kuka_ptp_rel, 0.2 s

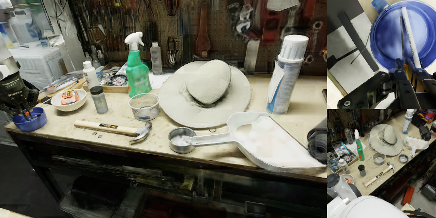R joints 4 -15 4 -158 2 144 123, 385 54 61, 1 3 -100, 88 -48 -1, 11. Camera -16 -611 441, 78 28 -56, 28 -96 -8

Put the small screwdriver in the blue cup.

PTP_REL {A1 -0.05, A2 1.08, A3 0.00, A4 -0.08, A5 0.02, A6 1.12, A7 -0.05}
GRIP(0.4)
